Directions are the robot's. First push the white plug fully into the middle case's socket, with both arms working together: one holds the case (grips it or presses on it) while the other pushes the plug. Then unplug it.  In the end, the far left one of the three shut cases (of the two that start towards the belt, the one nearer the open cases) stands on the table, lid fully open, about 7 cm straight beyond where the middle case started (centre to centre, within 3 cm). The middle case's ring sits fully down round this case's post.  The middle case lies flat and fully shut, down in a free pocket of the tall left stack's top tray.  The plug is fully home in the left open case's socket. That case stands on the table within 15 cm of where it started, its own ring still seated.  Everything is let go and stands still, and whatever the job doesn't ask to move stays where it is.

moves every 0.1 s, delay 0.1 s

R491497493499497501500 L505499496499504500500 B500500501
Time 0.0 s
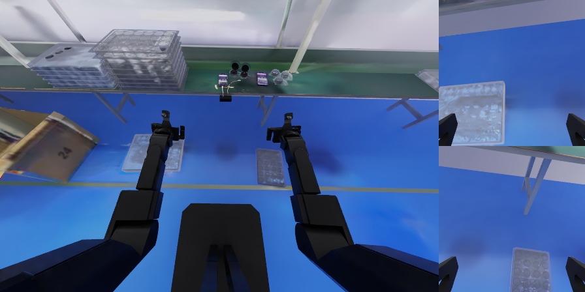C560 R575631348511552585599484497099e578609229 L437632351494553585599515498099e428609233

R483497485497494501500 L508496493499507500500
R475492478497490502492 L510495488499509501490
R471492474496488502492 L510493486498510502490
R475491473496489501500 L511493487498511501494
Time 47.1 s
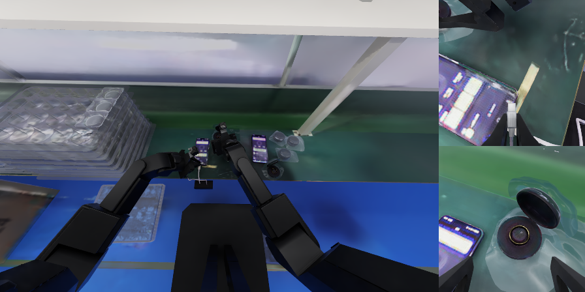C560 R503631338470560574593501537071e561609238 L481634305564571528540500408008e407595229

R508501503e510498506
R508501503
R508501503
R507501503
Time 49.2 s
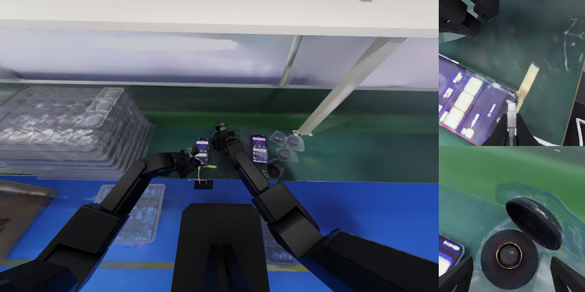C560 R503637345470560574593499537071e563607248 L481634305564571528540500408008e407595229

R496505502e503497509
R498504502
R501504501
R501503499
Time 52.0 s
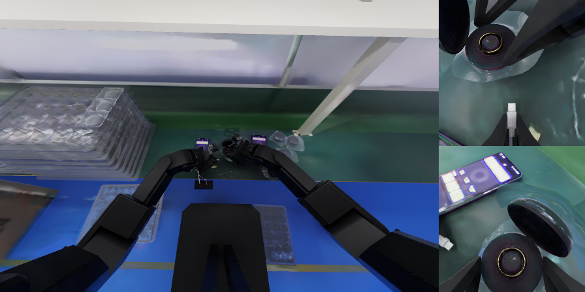C560 R515636321431561538550502587055e600595248 L500638311565570529540500408008e421602237

R505496495502492500490 L507503503
R502499492502493500490 L507502504
R504501494501494500490 L507502503
R503499498501497500490 L505501502
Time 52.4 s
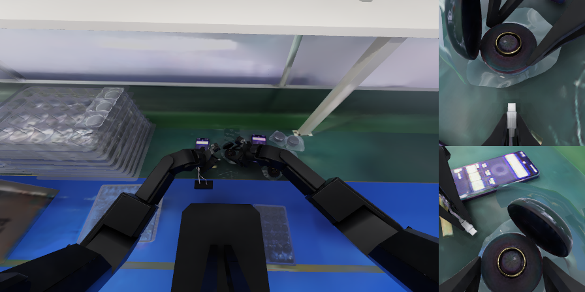C560 R516635318427560532541501591055e604592249 L501639311565570529540500408008e422602237

R503502502 L504501502
R500502501501499499490 L504501502
R501505499 L504501502
R501504500 L504501502
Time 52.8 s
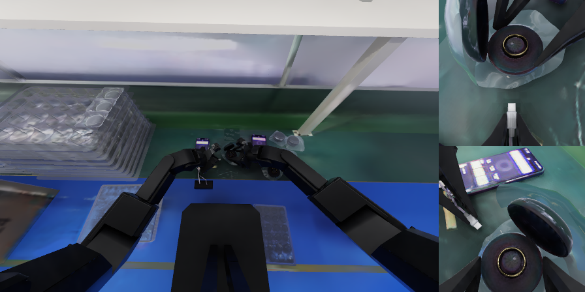C560 R517637317426560532540501592055e605592249 L501639312565570528540500408008e423602238

R500504500 L503501502
R498505500 L501501501
R498504500
R497501500
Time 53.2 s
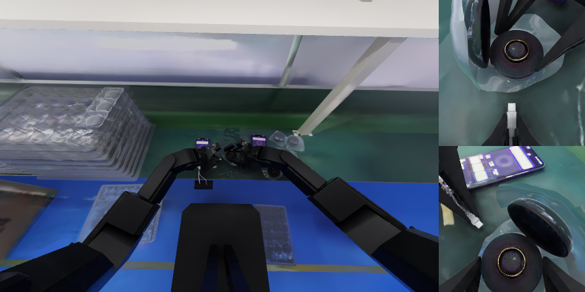C560 R517638317427560532540501592055e605592249 L502639312565571528540500408008e423602238

R497501500
R497501500
R497501500
R497501500
R498500500
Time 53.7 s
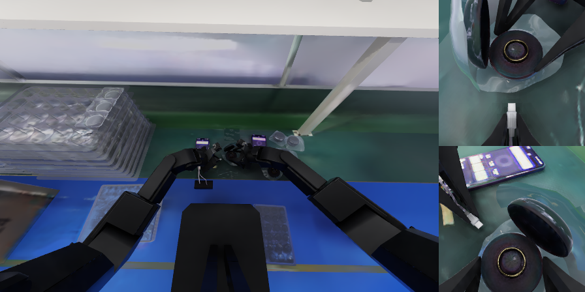C560 R517638317427560532540500592055e605592249 L502639312565571528540500408008e423603238

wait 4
L503500500
L506500500
L509499499
L507499500
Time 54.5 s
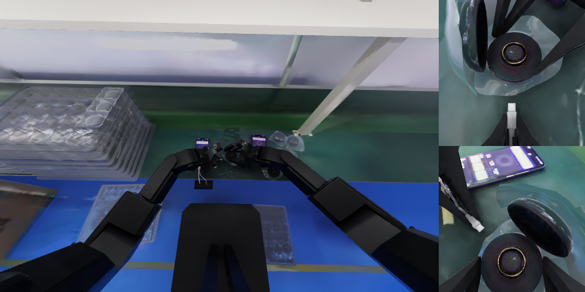C560 R517638317427560532540500592055e605592249 L504640312565570528540500408008e424603238

L503499501
L500499501
hold
hold
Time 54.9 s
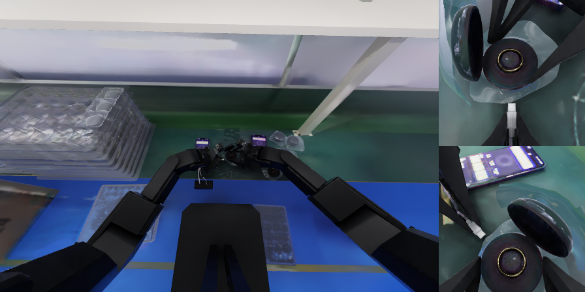C560 R517638317427560532540500592055e605592249 L505639312565570528540500408008e426603239

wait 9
L502499501
L503500502
L506499503
L509500502
L510501501
L510501502
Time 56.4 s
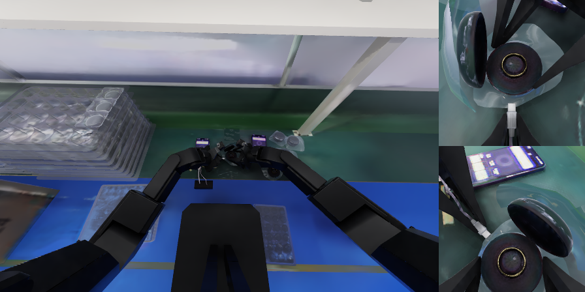C560 R517638317427560532540500592055e605592249 L506640313564571528540500408008e427604240

L510500504
L510500503
L510499504
L509499504
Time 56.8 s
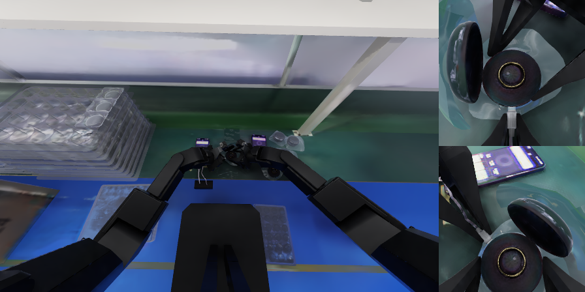C560 R517638318427560532540500592055e605592249 L509640314564571528540500408008e429604241

L507499503
L507499502
L507499502
L507499502
L506499502
L507499502
L507499502
L506499502
L506499502
L507499502
L506499502
L506499502
L506499502
L507499502500499499514
L506499502500499499511
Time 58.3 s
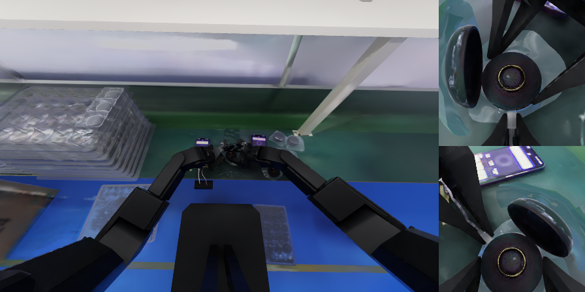C560 R517638318427560532540499592055e605592249 L509640314564571528540500408009e429604242

L506499502500500499508
L503500500
L502500500
L502500499
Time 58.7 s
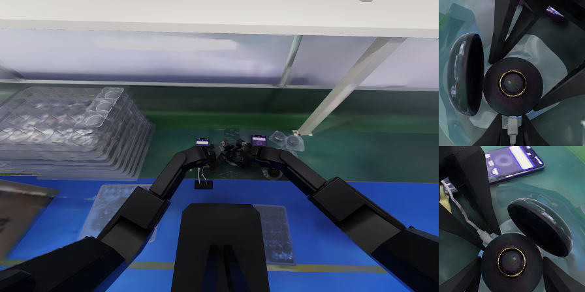C560 R517638318427560532540499592055e605592249 L510640315564571529540501408017e430604242

R499499501 L499497497
R499499502 L495494495
R499499501500499501517 L487487492
R500499501500499501517 L481479489
R502500501500500500514 L473476486500499502500
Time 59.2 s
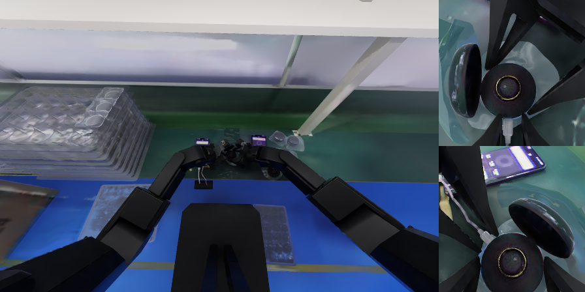C560 R516639317426560530539501592069e605592250 L509634313566570528539500408017e428604241

R504497504 L470476484
R505496504 L475474484500500502500
R509493501 L480473483498502508494
R514490499 L484472482496504513494
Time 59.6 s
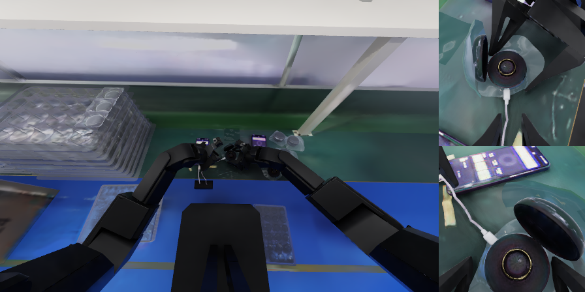C560 R516639317426560530539501592071e605592249 L500626308560576525539498408015e423602238

R519483496500501500500 L490469483498505512493
R526477496500503499500 L492469487499505511500
R522469497501509499500 L494476488499504509500e480486522
R515464496500514500500 L495482491500504507500e476483523
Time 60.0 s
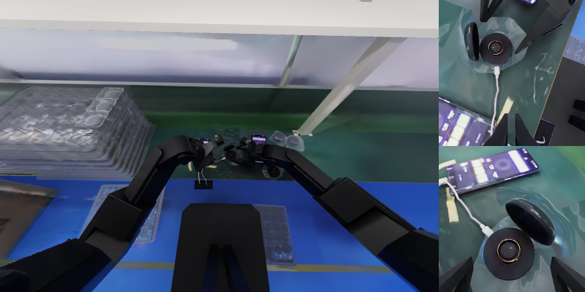C560 R523632318430562535545500589071e609590246 L498616303549585518536498407006e420600242

R505467493500510502500 L492490492500504506500
R509471498501510502500 L495494494500502503500
R519475504500516501500 L497495493499501503500e483486513
R521481503499518501500 L497496495e478483517
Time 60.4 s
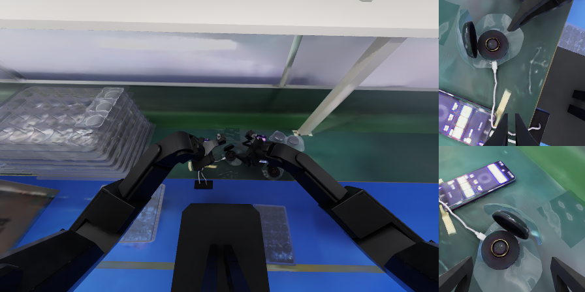C560 R527621319438562548562500579071e610591239 L497613300545588515535498406006e415597248

R517487500499517501500 L493497498502503503500
R519492503500517500500 L495500497
R519493504500517501500 L497500497e485487509
R521495504499518501500 L497500497e482483513
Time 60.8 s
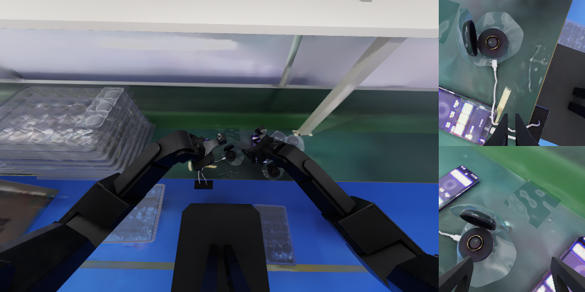C560 R536618321452563561579501561071e608593232 L497612300546588515533499406006e411593253

R523497505499518500500 L492500498
R521497505500518501500 L498500498
R522497505500518501500 L502499498e489488510
R522500504499518501500 L501500498e487484513
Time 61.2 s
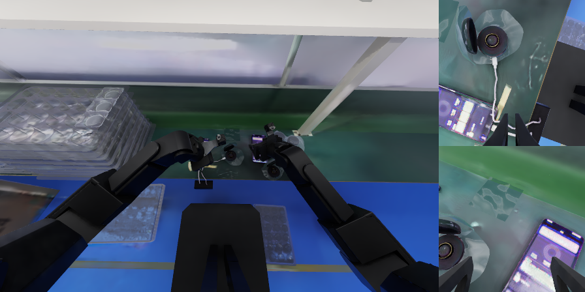C560 R546618325471564571593501538071e604596227 L496612300545588516534500406006e407589256

R523500505499518501500 L496501499
R525502505499518501500 L498499502
R528506505499518500500
R531509506498519500500e481509493 Le490486513
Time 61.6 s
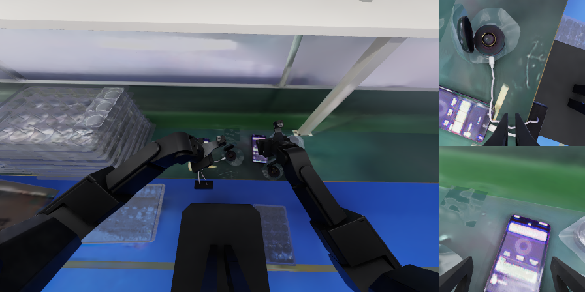C560 R556618328489564576599501513071e598600225 L495612300543589515532501405006e405586259

R533512508498519500500e480509496 Le489484515
R532514508498519501500 L496501500
R533515508497519500500 L500502498
R533514509498519499500 L501501499
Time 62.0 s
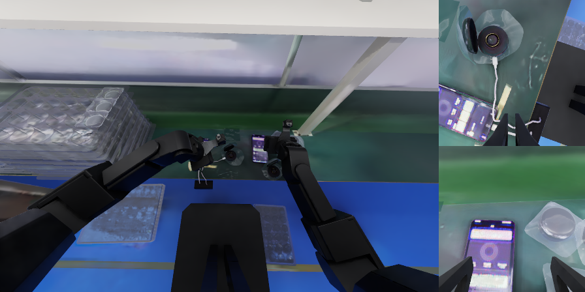C560 R570623331512566574599500484071e590603225 L495612301543589516532501405006e402583262

R529509511499517500500 L502501498e494489509
R519507508499511500500 Le493487511
R516506507499508500500 L497499500
R514508507499507500500 L498498503
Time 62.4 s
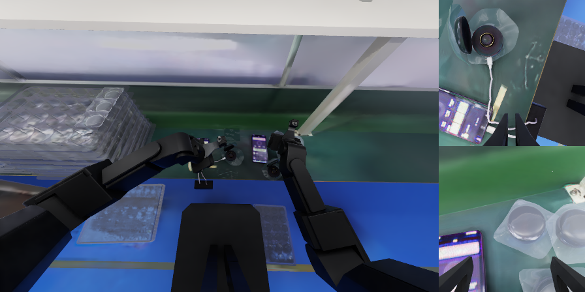C560 R576626334522567571596500471071e587604227 L495613299543589515531501405006e402581263

R514506508500507500500 L500499501
R510504506500505500500
R507504505 Le495489509
R505504506 Le494488510
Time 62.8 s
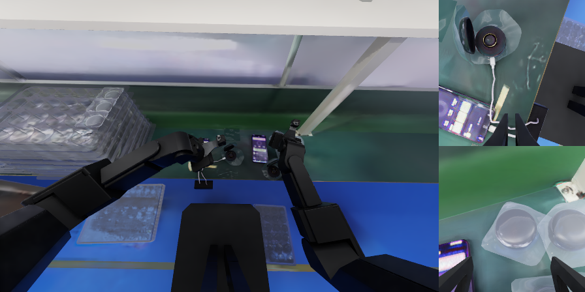C560 R579628336526567569594500465071e585605229 L495612300544588516533500406006e401580264

R504505506
R503505506
R502504504 L502501498
R502503504 L502500499
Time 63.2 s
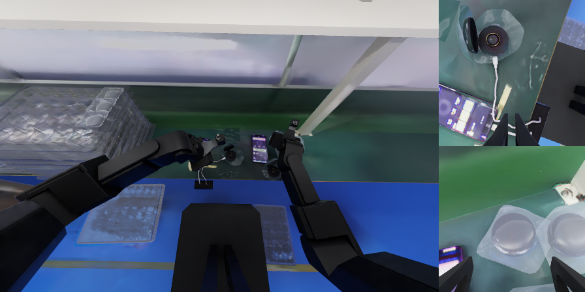C560 R580630338527567569594499465071e585605231 L495612301543589516532501405006e400578266

R503503504
R502502503 Le497493506
R502501502 Le497493506
L497499502
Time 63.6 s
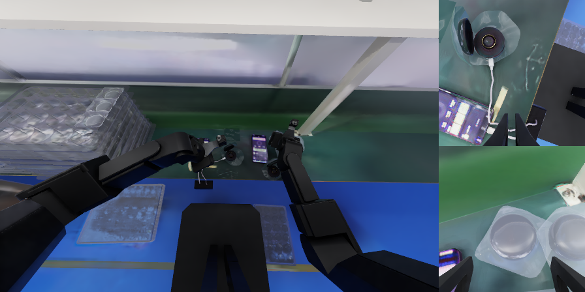C560 R581631338527567569594499465071e585605231 L496612299544589515532500405006e400578267

L498499502
hold
hold
hold
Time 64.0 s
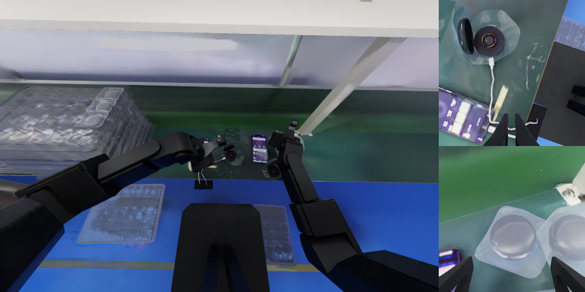C560 R581631339527567569593499464071e585605232 L495612300544589515532500405006e400577268

hold
hold
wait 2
R502502503
R504504507
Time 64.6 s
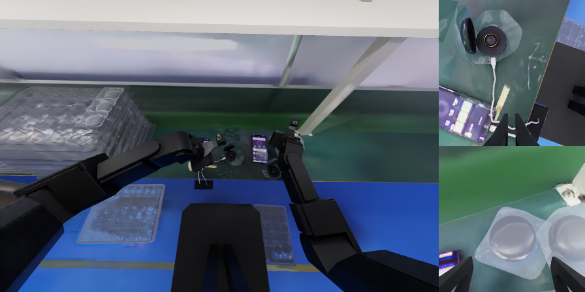C560 R581631340526567569593500464071e585605233 L495612300544589515532501405006e399577268

R507507510
R508509511
R508509509
R506507504
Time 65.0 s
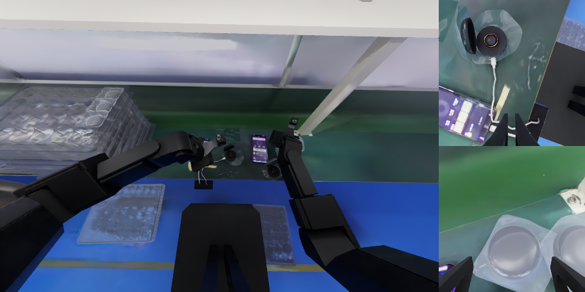C560 R583634343526567570593500464071e585605235 L495612300544589515532501405006e399577268

R504506503
R503506504
R503506504
R502504503
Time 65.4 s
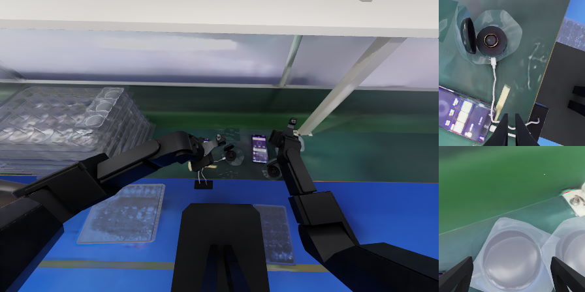C560 R584636345527567569593500464071e585604237 L495612300544589515532501405006e399577268

R501505502
R501506503
R501505502
R501503501
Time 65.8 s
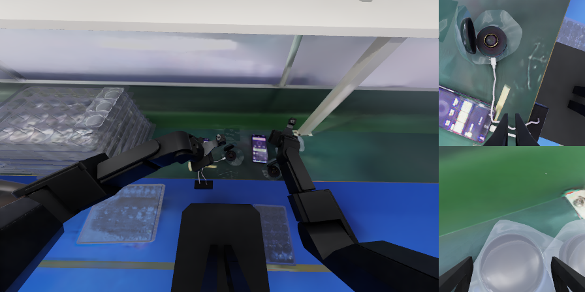C560 R584638346527567569593500464071e585604238 L495612300544589515532501405006e399577268

R501502500
hold
hold
hold
